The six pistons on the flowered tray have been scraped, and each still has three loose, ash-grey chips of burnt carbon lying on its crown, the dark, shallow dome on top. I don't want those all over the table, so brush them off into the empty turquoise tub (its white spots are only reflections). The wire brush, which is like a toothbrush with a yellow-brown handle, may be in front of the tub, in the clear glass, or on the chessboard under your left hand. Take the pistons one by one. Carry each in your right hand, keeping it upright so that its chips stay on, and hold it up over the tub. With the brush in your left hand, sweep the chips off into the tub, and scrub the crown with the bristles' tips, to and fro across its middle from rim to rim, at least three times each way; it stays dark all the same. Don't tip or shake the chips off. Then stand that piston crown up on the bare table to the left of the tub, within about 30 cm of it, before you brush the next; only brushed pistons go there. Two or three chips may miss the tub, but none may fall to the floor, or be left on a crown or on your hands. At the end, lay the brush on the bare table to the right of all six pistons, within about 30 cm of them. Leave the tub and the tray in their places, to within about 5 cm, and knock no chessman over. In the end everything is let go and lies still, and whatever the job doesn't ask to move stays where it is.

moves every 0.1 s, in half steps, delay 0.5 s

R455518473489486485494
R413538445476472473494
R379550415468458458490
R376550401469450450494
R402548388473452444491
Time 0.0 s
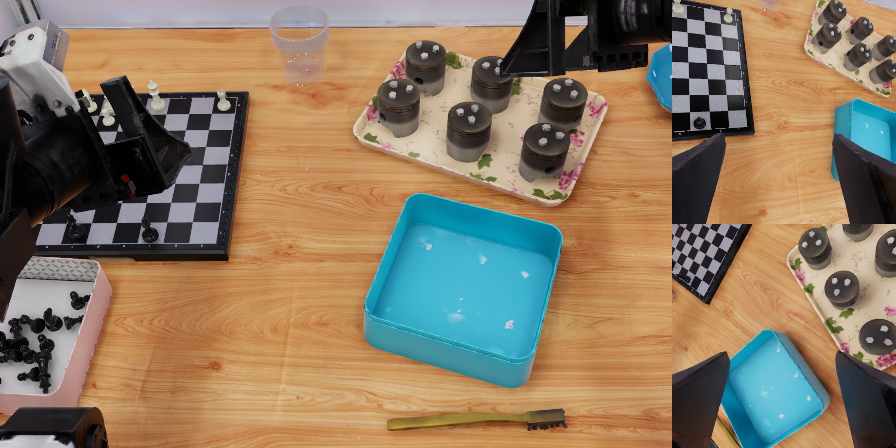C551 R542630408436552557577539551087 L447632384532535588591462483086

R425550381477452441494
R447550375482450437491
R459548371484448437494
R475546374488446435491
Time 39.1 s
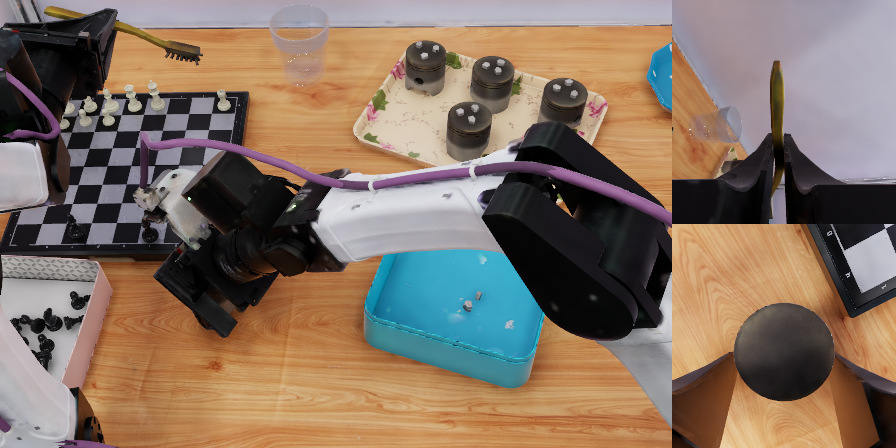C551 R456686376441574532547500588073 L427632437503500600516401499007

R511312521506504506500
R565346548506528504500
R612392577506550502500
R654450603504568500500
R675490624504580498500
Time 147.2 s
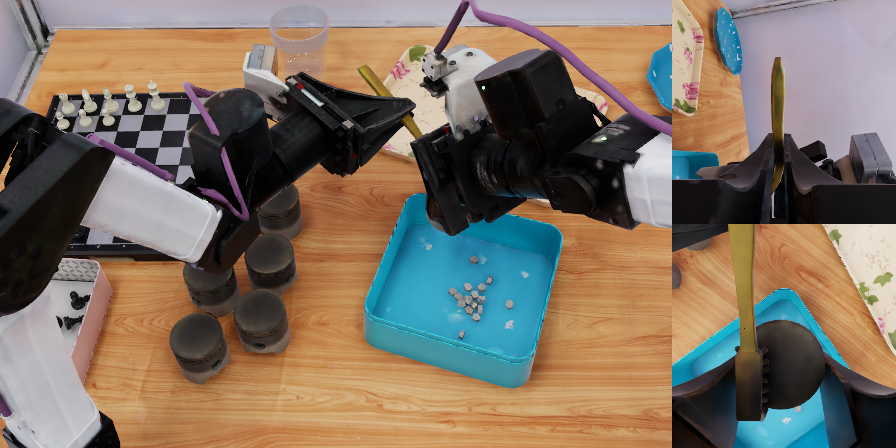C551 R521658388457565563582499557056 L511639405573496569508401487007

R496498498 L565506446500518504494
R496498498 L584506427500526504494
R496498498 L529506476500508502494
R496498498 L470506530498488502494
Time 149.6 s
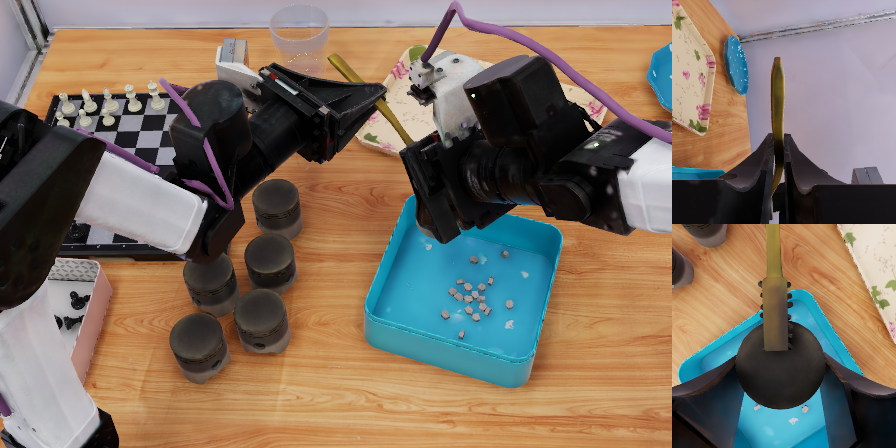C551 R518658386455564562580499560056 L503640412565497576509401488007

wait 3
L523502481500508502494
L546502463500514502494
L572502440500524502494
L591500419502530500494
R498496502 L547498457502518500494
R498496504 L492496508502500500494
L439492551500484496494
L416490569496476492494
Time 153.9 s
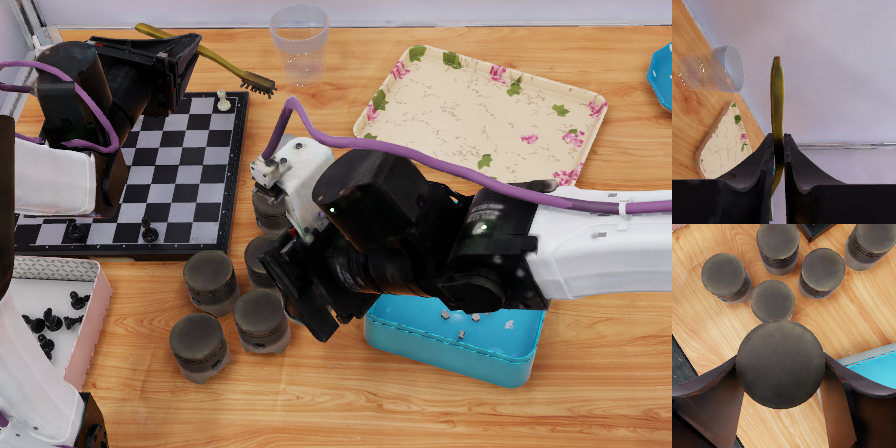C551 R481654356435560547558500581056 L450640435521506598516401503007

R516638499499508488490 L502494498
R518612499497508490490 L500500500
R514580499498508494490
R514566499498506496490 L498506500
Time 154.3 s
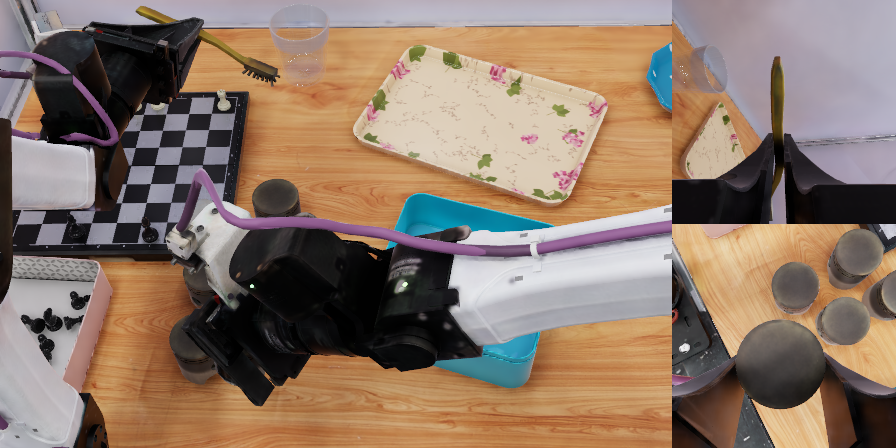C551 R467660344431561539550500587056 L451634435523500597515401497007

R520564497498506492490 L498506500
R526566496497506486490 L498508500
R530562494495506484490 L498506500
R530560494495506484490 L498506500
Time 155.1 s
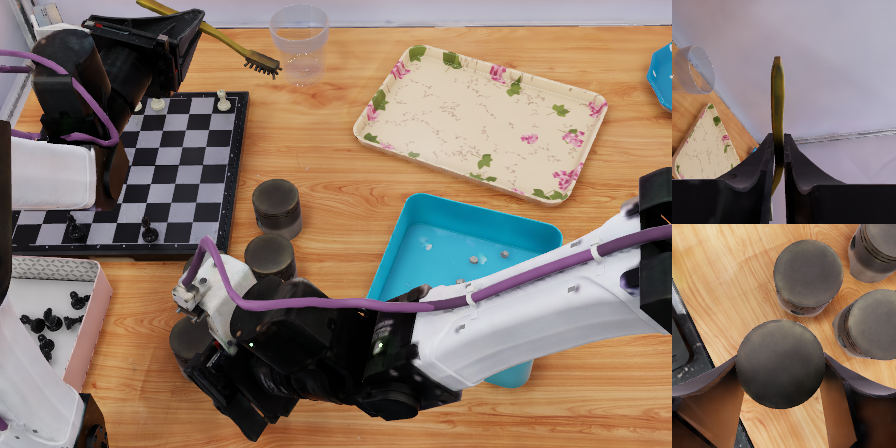C551 R465676344430559540551501586056 L452631435524497597515401493007

R514520495498502492490 L498506500
R506504498 L500506500
R504502498 L500506500
R504502500 L498506500
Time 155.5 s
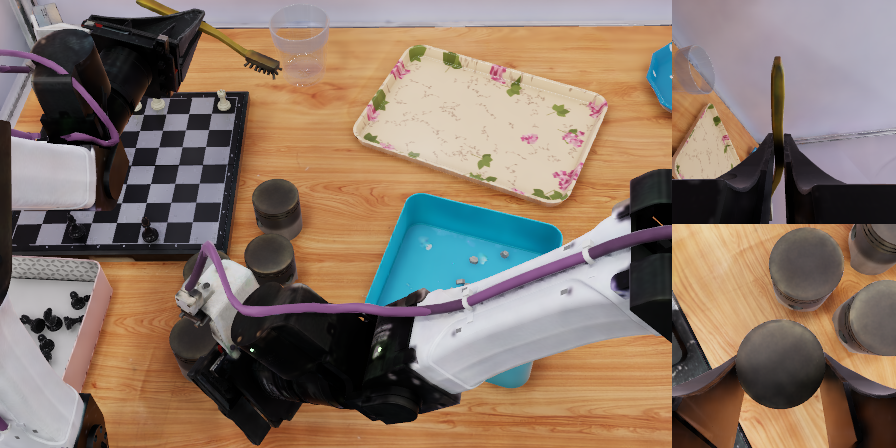C551 R466679344432561541552500586056 L452631435524497597515401493007

R504502500 L500506500
R504502500 L498506500
R504502500 L500506500
R504502500 L500506500
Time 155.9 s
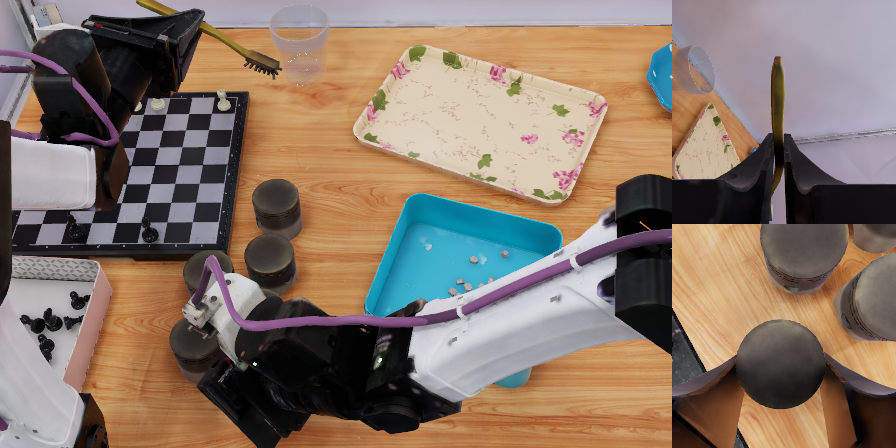C551 R468683344435563541553499585056 L452631435524497597515401493007

R504502500 L500506500
R504502500 L498506500
R504502500 L500506500
R504502500 L500506500
L500506500
L500506500
R502502500500500500518 L500506500
R502502500500500500518 L500506500
R502502500500500500516 L500504500
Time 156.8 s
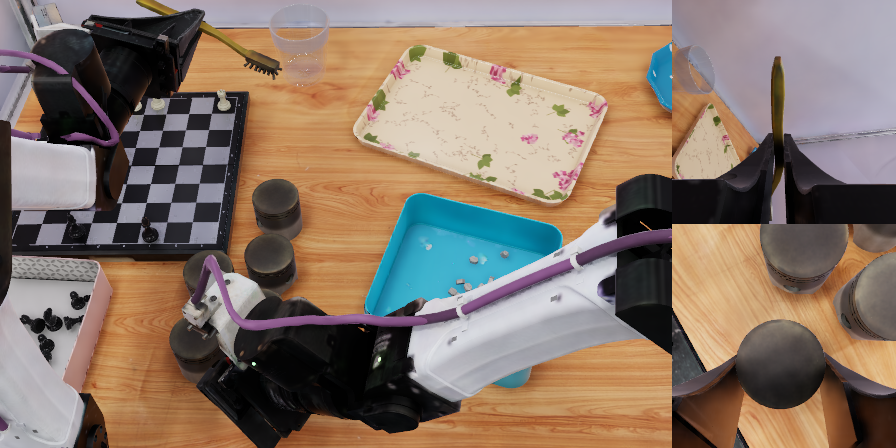C551 R468683344435564541553499585056 L452631435524497597515401493007

R494494502 L500504500
R492492502502500506500
R492492502502500506500
R490492501502500506500
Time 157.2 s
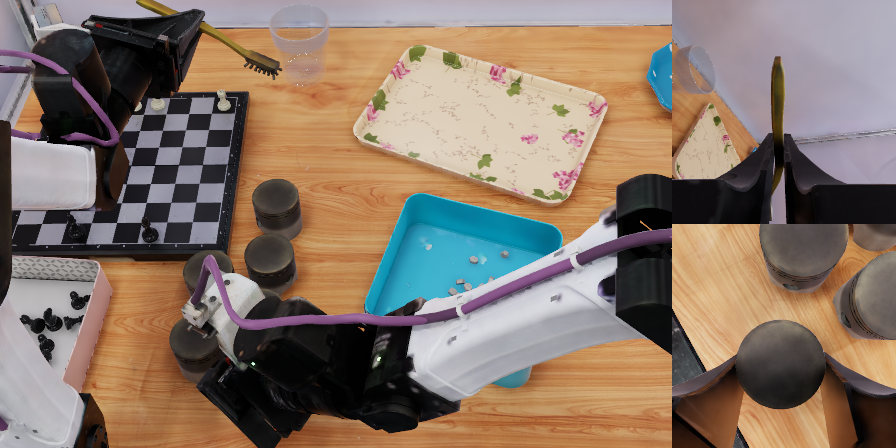C551 R469683343436565541553499585064 L452631435524497597515401493007

R492444502502500506500 L534520536479506517494
R492396502 L566536572460510532494
R498352506 L595544590445516549494
R499316510502500508500 L603552584440520559494
R548348537502510504500 L591578547434522566494
R601404560500522496500 L581596519430524572494
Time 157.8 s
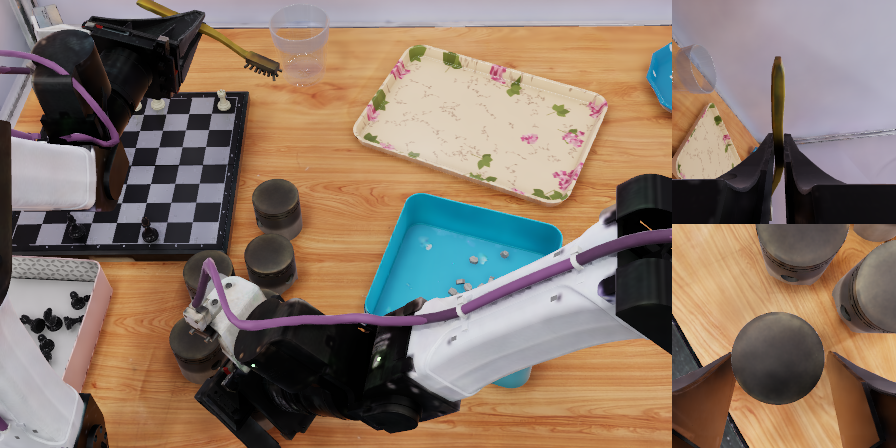C551 R469684343437566541553498585072 L452632435524498597515401494007

R643462584501530490500 L571602484430528574494
R661494595499534488500 L566596462431532576494
R663508592499534488500 L556588433435536576494
R655504589501534490500 L545580416440540575494
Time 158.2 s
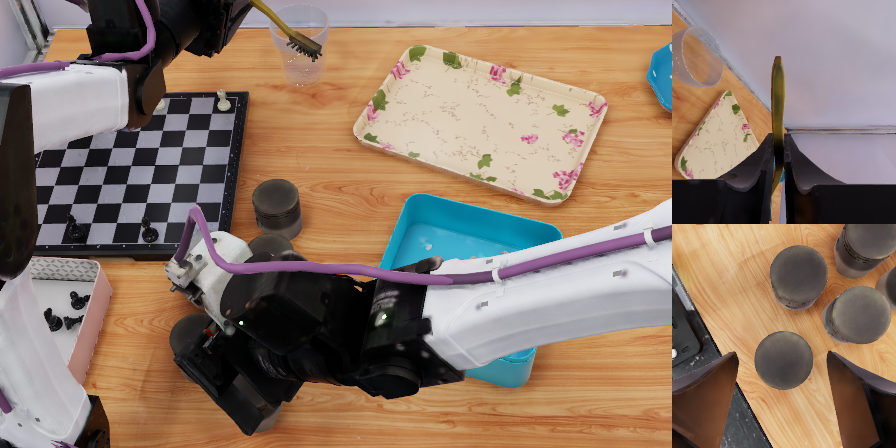C551 R467664344433561542553500585072 L468633448532521592533406510007

R649496587500532494500 L530578396442544575494
R647496585500530496500 L517572385444546573494
R645496583500528496505 L503566372444550573494
R642500578498524496505 L494562363444552571494
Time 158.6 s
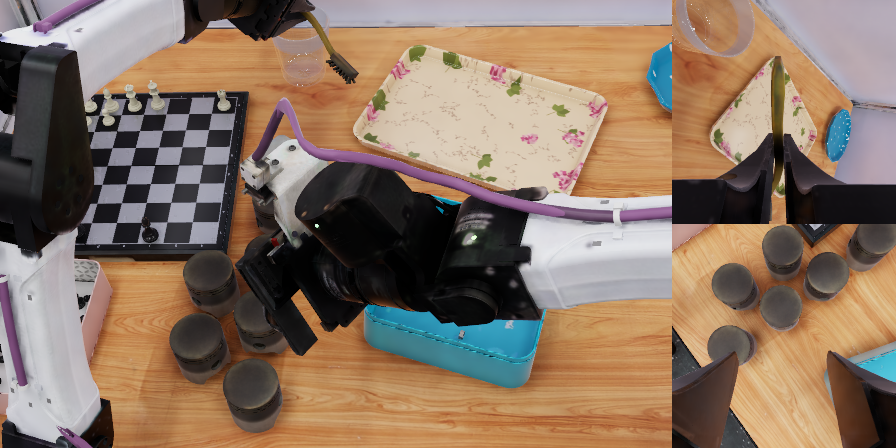C551 R485652358439559553566501575072 L483642451533556576563427527007

R636502574498522498505 L482562359446556571494
R632502574496522498500 L472562358446556569494
R628502572496520500500 L465582384457544554494
R624498573496520500500 L465598414470530538494
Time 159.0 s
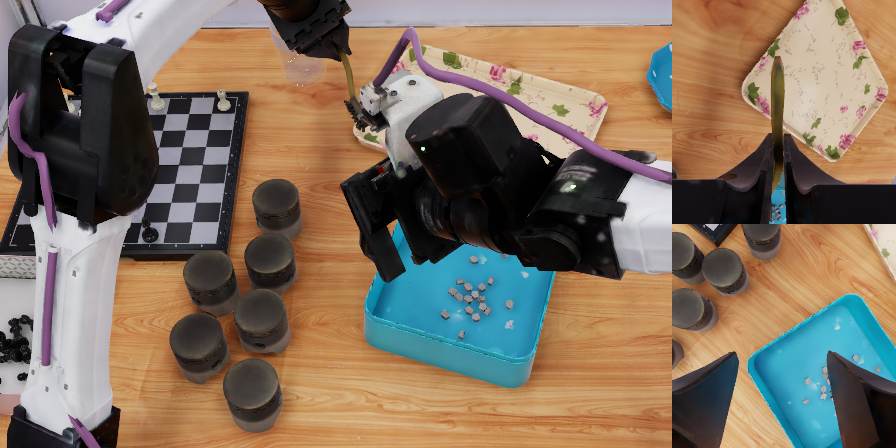C551 R508650375453558567581499558073 L493651440526581553587457524007

R622494577498518502500 L465614448483514525494
R617488583500518504500 L477604485499506512494
R569486560502508504500 L497560516514504499494
R522482535 L508528529520502493494
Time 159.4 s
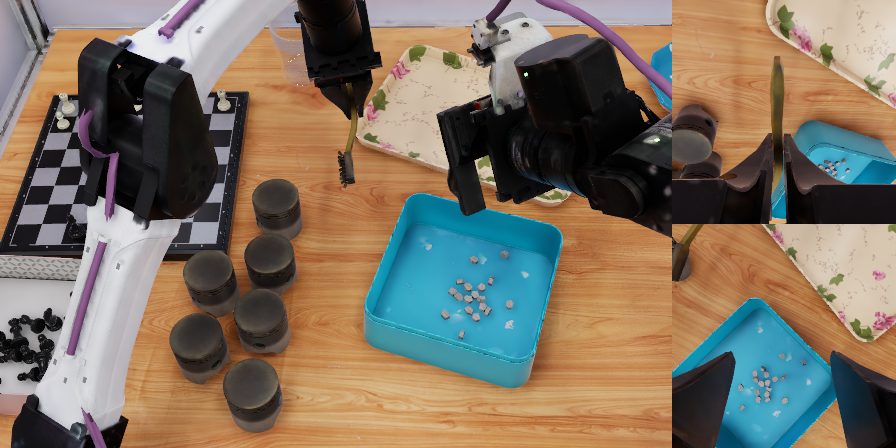C551 R532648391468556576592498540078 L497660422511596527599488505007

R483480513504488504500 L510506531521502491494
R475478511506486504500 L507500524516502495494
R477478511506488504500 L503488516512502497494
R479482509504490504500 L501488514510502499494
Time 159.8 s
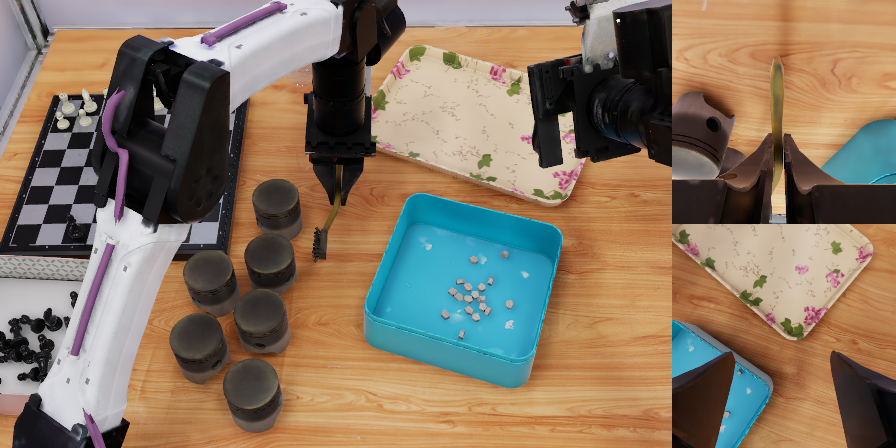C551 R556649403484558580598498522078 L491684410496600507600504497007

R481484509504492504500 L499488512510500499494
R488490507502494502500 L499488512508500498494
R494498504 L499488512508500500494
L499488512508500500494
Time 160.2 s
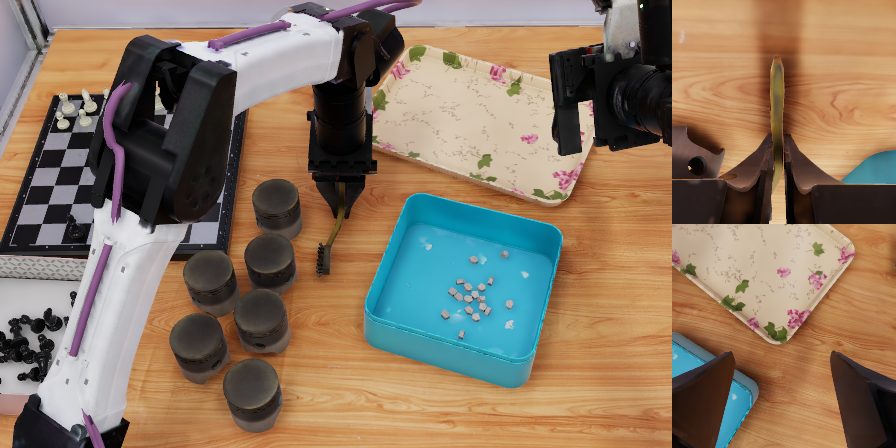C551 R559648405484558580598498521078 L492689411499599512600502496007

L499488510506500500494
L498490506
L496490500
L496490498
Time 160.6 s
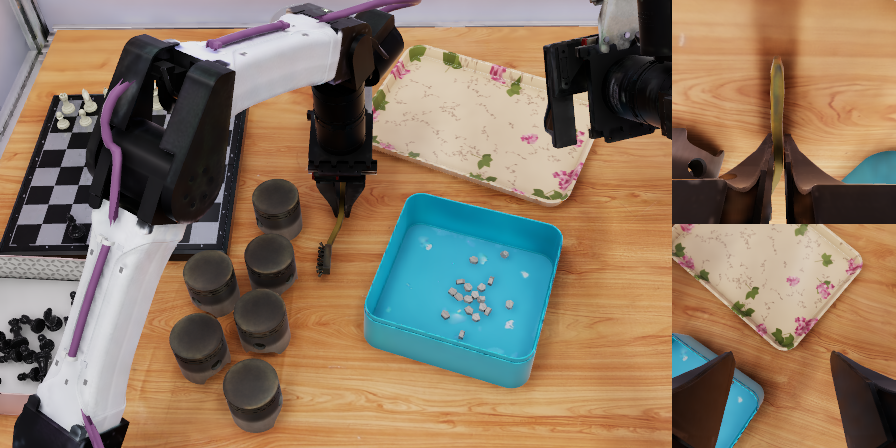C551 R557646406480557580597499525078 L492689412500599513600501496007

L496490496
L498490496
L498492496
L498496494
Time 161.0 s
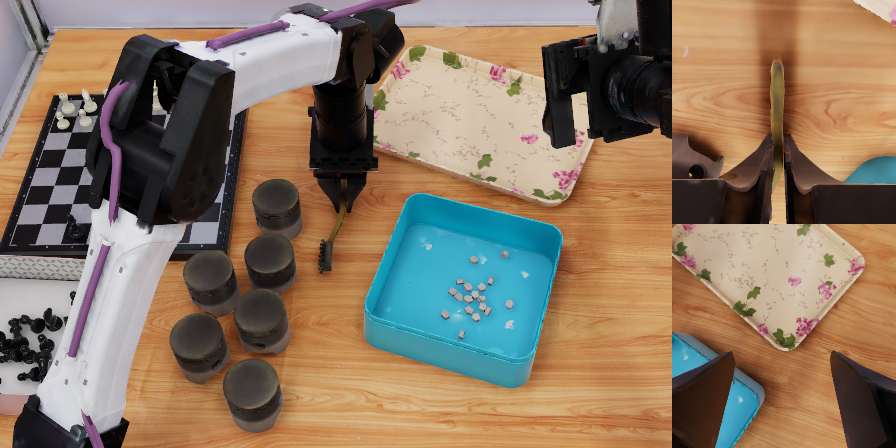C551 R556646406480557580597499525078 L492689414500599516600501496007

L496498494
L498500494
L498500496
hold
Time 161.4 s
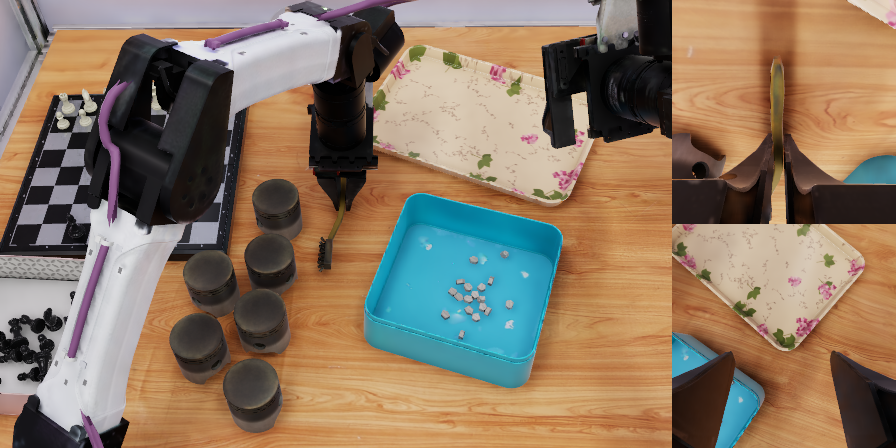C551 R556646406480557580597499525078 L492689414500599517600501496007

hold
hold
hold
L502496500500500500514
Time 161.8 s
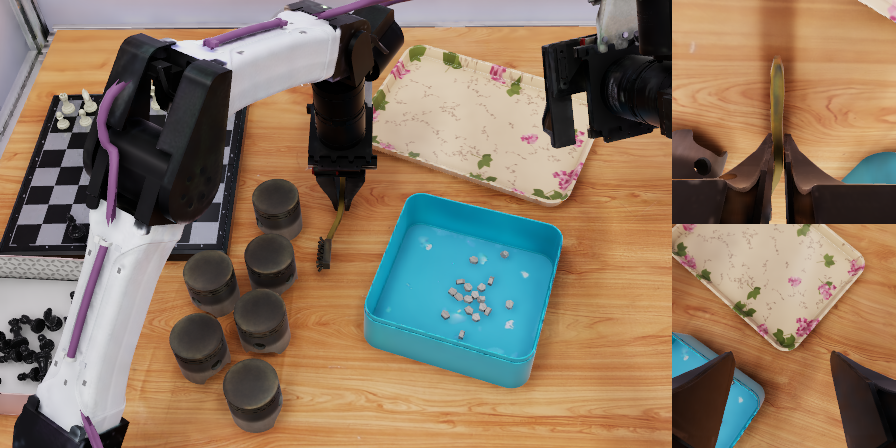C551 R556646406480557580597499525078 L492688413499599517600501496007

L502492500500500500514
L502452500500500500513
L504412502
L504376504
L502360502
L487368479498500500508
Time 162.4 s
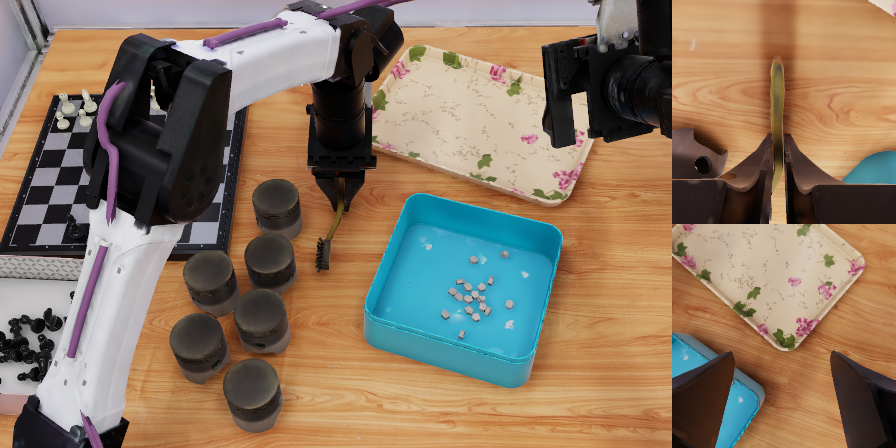C551 R556646406480557580597499525078 L492688413499599516600502496013

L476380461494500504508
L462398438490500505518
L456402427492500506513
L465432442494500504509
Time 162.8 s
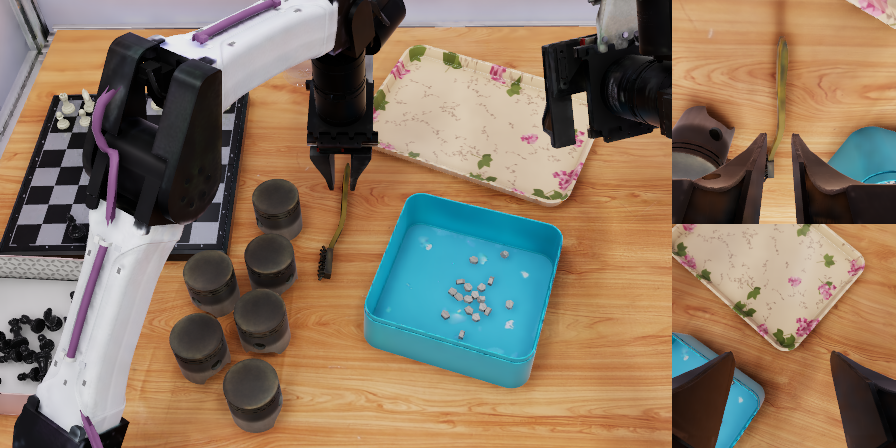C551 R556646406480557580597499525078 L493676415500598518600501496020

L480460465
L493496484494500504500
L500520494492500504500
L504524498492500504500
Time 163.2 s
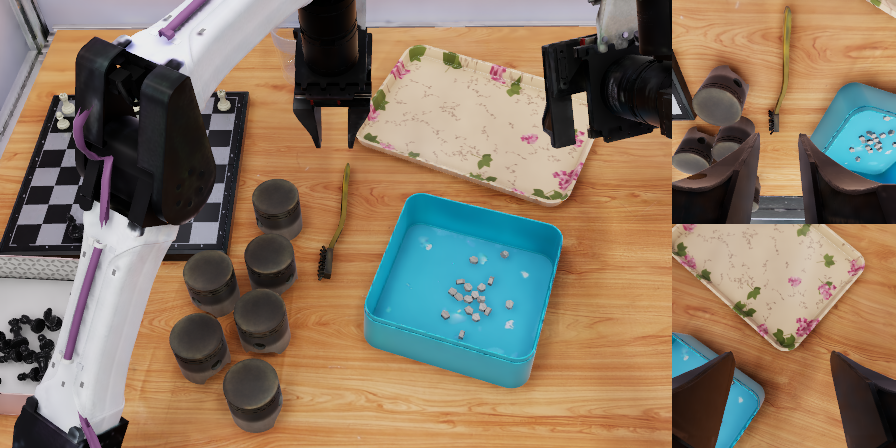C551 R556646406480557580597499525078 L490657411501598519600500496035

L506524502494500504500
L506524502494500504500
L506522504
L506514504
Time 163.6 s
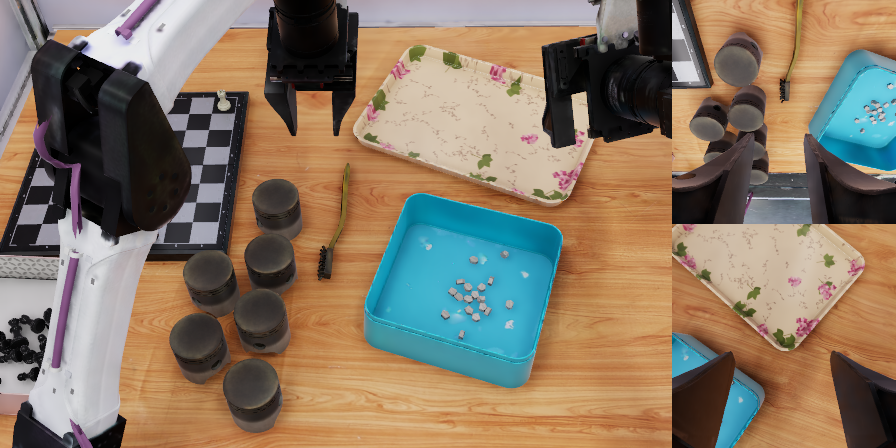C551 R556646406480557580597499525078 L486647406501598519600500496039

L506500502
L504492502
L504492500
L502496500
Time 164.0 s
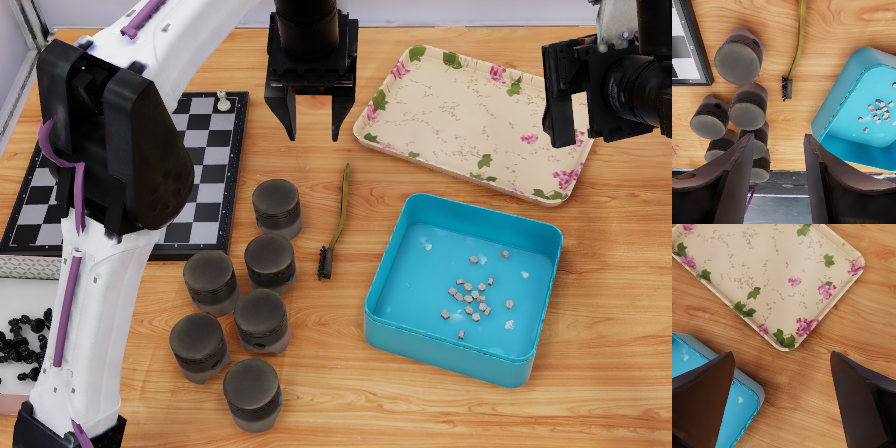C551 R556646406480557580597499525078 L486649405499599517600501496039

hold
hold
hold
hold
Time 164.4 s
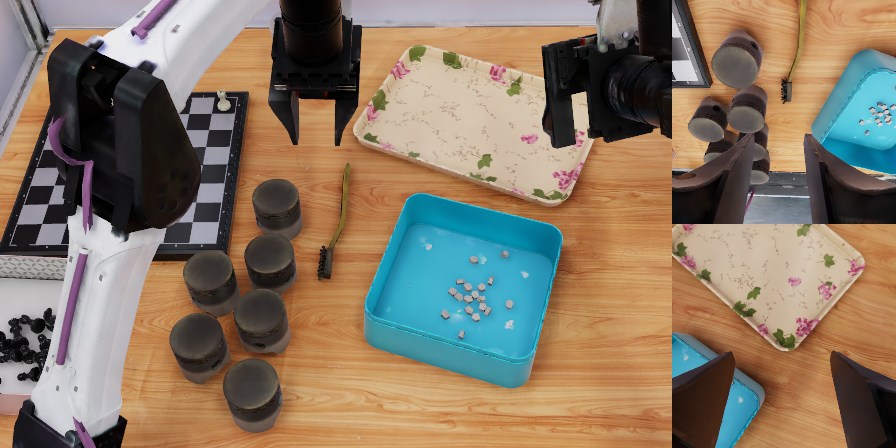C551 R556646406480557580597499525078 L487651406499599516600502495039

hold
hold
hold
hold
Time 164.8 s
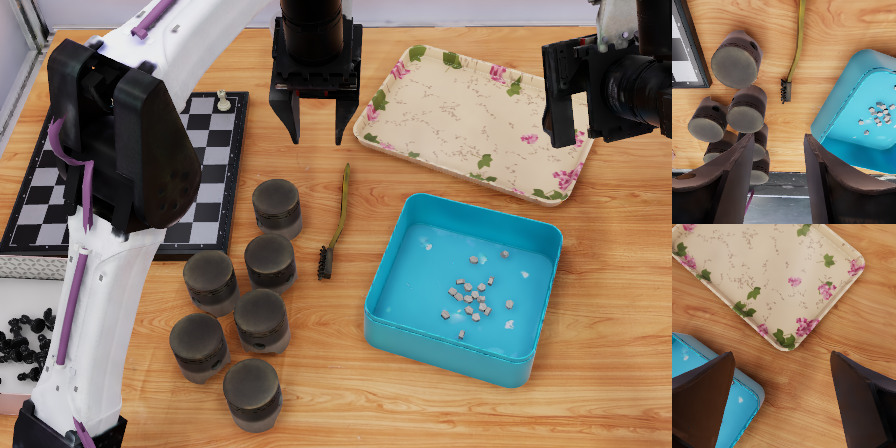C551 R556646406480557580597499525078 L487651406499599516600502495039

hold
hold
hold
hold
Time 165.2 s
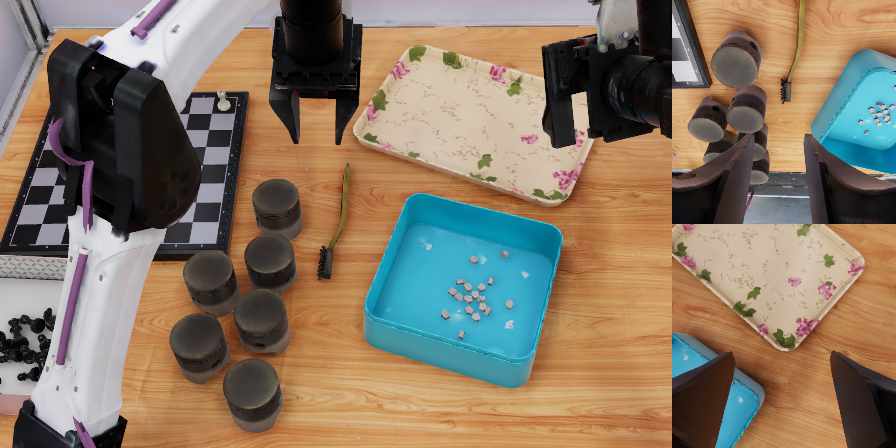C551 R556646406480557580597499525078 L487650406499599516600502495039

done
